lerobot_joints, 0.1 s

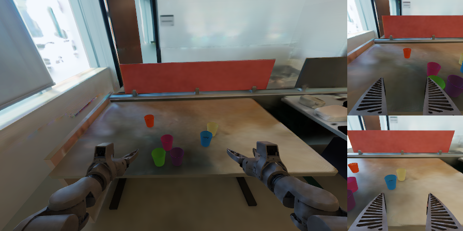R joints -81 -1 7 -152 4 -56 4, 509 -264 193, 91 0 -42, 0 -100 0, 106. L joints 81 1 -8 -152 -4 56 -4, 509 265 193, 91 0 -42, 0 -100 0, 105. Base. Camera 50 23 668, 85 2 -52, 1 -100 -2
{"right_j1.pos": -81.0, "right_j2.pos": -1.4, "right_j3.pos": 7.4, "right_j4.pos": -152.3, "right_j5.pos": 4.0, "right_j6.pos": -56.4, "right_j7.pos": 3.9, "right_grip.pos": 88, "left_j1.pos": 81.1, "left_j2.pos": 1.5, "left_j3.pos": -7.6, "left_j4.pos": -152.0, "left_j5.pos": -3.6, "left_j6.pos": 55.9, "left_j7.pos": -4.4, "left_grip.pos": 87, "forward.pos": 0.0, "left.pos": 0.0, "turn_left.pos": 0.0}

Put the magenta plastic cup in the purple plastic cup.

{"right_j1.pos": -81.0, "right_j2.pos": -1.4, "right_j3.pos": 7.4, "right_j4.pos": -152.3, "right_j5.pos": 4.0, "right_j6.pos": -56.4, "right_j7.pos": 3.9, "right_grip.pos": 88, "left_j1.pos": 81.1, "left_j2.pos": 1.5, "left_j3.pos": -7.7, "left_j4.pos": -152.0, "left_j5.pos": -3.6, "left_j6.pos": 55.9, "left_j7.pos": -4.4, "left_grip.pos": 88, "forward.pos": 9.8, "left.pos": 0.0, "turn_left.pos": 0.0}
